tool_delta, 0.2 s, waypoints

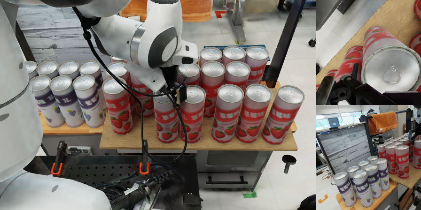R 1 659 610, -1 100 0, -68 -1 73, 88. Camera 908, -3 75 67, 100 4 0

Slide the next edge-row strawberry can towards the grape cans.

R500500500500500500483
